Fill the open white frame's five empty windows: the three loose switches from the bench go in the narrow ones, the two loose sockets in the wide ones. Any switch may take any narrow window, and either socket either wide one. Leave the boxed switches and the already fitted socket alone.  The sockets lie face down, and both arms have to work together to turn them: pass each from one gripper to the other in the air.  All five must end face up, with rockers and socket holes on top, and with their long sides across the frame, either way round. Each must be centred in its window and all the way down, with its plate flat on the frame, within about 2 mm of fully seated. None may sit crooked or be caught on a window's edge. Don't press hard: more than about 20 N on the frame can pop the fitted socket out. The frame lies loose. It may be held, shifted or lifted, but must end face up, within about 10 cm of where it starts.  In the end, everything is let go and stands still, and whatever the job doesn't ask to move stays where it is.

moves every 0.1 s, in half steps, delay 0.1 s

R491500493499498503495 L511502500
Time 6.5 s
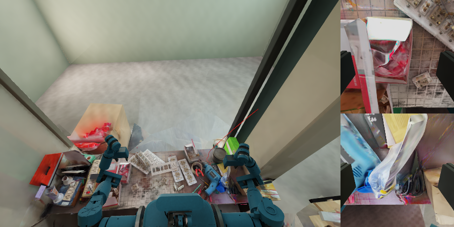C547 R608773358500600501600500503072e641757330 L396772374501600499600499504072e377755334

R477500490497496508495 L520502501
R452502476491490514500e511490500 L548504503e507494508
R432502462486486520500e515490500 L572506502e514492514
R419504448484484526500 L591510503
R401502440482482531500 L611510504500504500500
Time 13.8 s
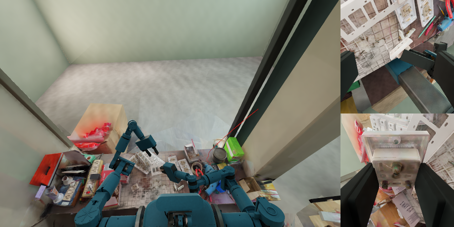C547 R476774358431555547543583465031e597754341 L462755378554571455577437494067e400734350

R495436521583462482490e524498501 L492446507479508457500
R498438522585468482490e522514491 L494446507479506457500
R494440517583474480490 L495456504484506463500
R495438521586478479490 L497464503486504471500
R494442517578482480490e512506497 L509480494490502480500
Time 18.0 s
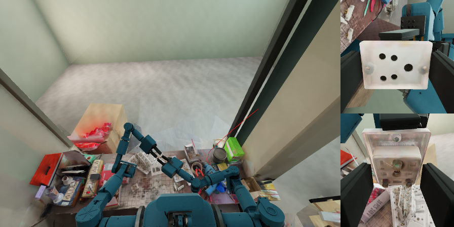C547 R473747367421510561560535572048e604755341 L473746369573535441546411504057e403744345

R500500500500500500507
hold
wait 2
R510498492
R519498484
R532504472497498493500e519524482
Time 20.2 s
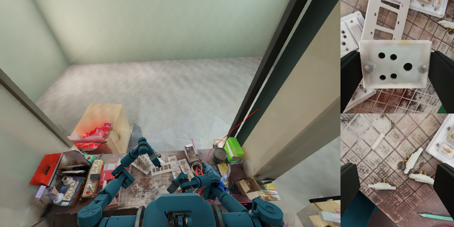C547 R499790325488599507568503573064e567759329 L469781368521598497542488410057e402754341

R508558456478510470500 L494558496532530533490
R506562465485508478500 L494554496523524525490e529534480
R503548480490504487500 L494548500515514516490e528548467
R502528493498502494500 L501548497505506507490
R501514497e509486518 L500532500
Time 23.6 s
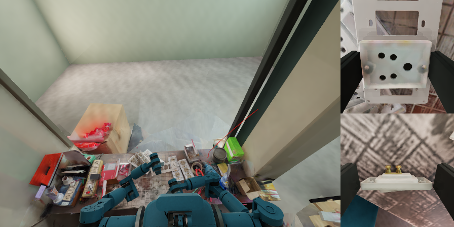C547 R501813316505600495573500569064e568758331 L466802369500599513524512404057e413769328

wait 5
L500502500
L500504500
L500504500
L500504500
L500504500
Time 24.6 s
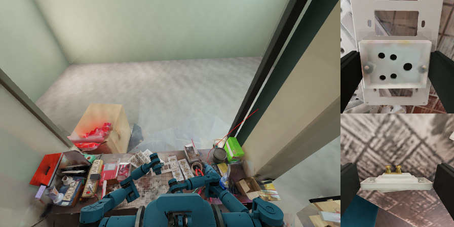C547 R501813316505600495573500569064e568758331 L466802369501599513524512404057e414771327

L500506500e507508491
L500506500e508510488
L500506500
L498504501
L500504500
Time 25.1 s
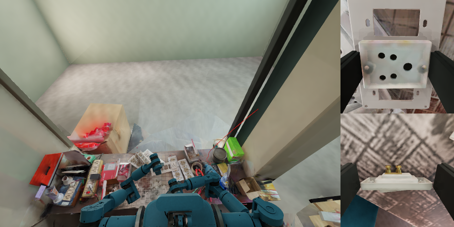C547 R501813316505600495573500569064e568758331 L466804369501599513524512404057e415772326

L500504500
L500504500
L499504503
L498506501
L500504500
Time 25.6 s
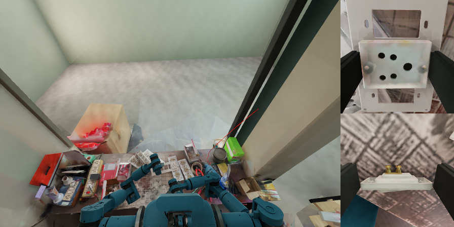C547 R501813316505600495573500569064e568758331 L466805369501599513524512404057e414772326

L500504500
hold
hold
Le506506493
Le506506493
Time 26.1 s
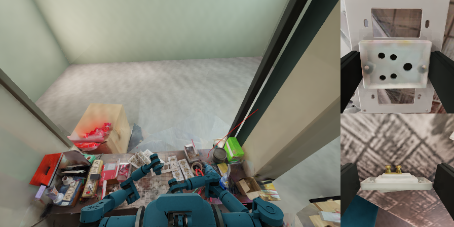C547 R501813316505600495573500569064e568758331 L466805369501599513524513404057e414772325

L500500500
L500500500
hold
hold
R500500500500500500486 L500498500500500500514
R500500500500500500486 L500496500500500500510
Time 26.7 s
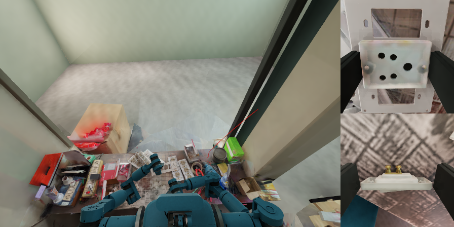C547 R501813316505600495573500569057e568758331 L466805369501599513524512404062e415772325

R500500500500500500493 L500500500
R502500499500500500494 L500502500
R500466504503510501494 L503472497499504498500
R497434510504518505494 L503440492497506499500
R493442520506538510504 L511444496496512495500
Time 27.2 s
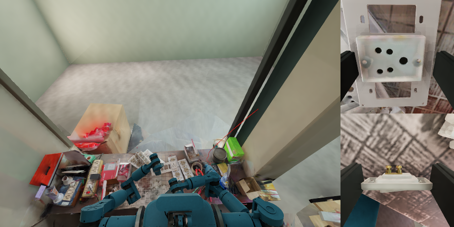C547 R502809317505600496577499564056e568757331 L466802368501599511523511403066e416772326

R492462529510556513500 L517462500494520491500
R489476539510574520500 L519466499492526490500
R490482547508586525500e535524495 L521466498491528488500
R493484548502590527500e538528492 L523464499490530487500e481464533
R492484550501590530500 L523464499490530487500e476460537
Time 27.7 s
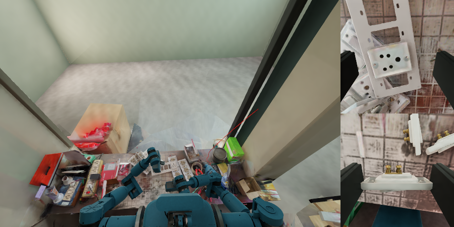C547 R499799329485599508599515495056e574761330 L472790366513599501498501400066e417765332

R490484547496588534500 L518464502493530488500
R492484546490588536500 L520464501495530487500
R492486546487586537500e527540466 L522464500494530485500
R490486545484584541500e524540463 L523464498493530483500e481464527
R493484548480582542500 L521464498495528483500e476464527
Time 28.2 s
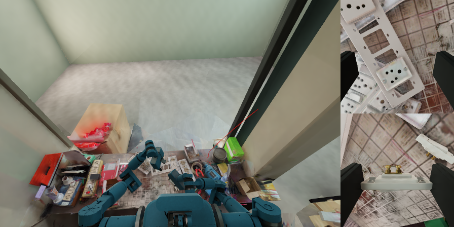C547 R496794342464591522552539424056e580773320 L478781366526596489469497405066e414757339

R492484546476580544500 L516464502498528484500
R492486546473578547500 L519470499499524486500
R490486547470576550500e510538442 L517476500497520488500
R492488540469566547500e510528453 L514494499499514492500e488486509
R496488538469556542500 L514510497500506496500e484496504
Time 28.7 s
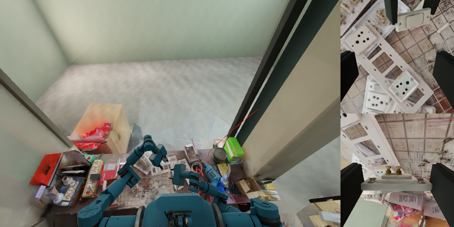C547 R493789355446577534471521406056e582783306 L483775365534592481449501414066e411752342

R496490527476540533500 L510530494
R496494517485526523500 L515540490
R498498507492514512500e524500512 L512534491
R500500500497504503500e534492532 L507520495
R504500505 L503508497e490498502
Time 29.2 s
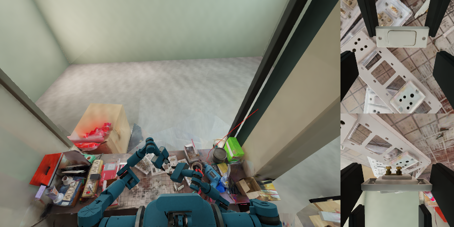C547 R492788359440571537448501414056e583786301 L485782364534592481449501414066e410753341

Le489494504
hold
hold
hold
L507506497
L512514493499502503500
